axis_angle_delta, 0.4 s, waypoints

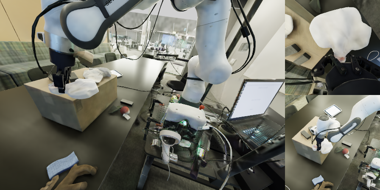R 615 307 351, 19 11 -97, -60 80 -3, 54. Camera 196 563 595, 17 -83 -53, -95 -29 15

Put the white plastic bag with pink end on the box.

position: 11.8 -5.8 -2.8; rotation: 0.20 0.81 0.55 2.2; gripper: 1.4
